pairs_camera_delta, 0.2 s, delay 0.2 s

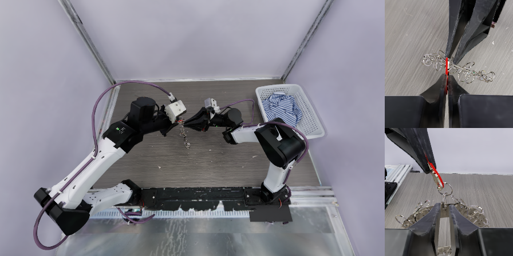R -26 -21 751, -98 -4 -18, -6 -86 50, 12. L -64 -24 699, 69 -22 70, 51 82 -25, 3. Camera 856, -3 -49 -87

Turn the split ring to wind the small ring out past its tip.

R: grip=-12 | L: position x=+0 y=+0 z=+0 rotation rx=+0.0 ry=+0.1 rz=+0.0 grip=-3
